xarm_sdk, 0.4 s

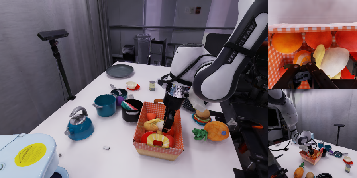R 531 48 76, 12 7 -99, -8 99 6, 56. Camera 518 512 525, 27 -81 -51, -95 -32 0
arm.set_servo_cartesian([531.3, 48.3, 76.3, 176.5, 7.4, -175.8])
arm.set_gripper_position(542)

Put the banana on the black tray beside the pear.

arm.set_servo_cartesian([526.5, 49.0, 90.7, 176.5, 9.5, -176.3])
arm.set_gripper_position(158)
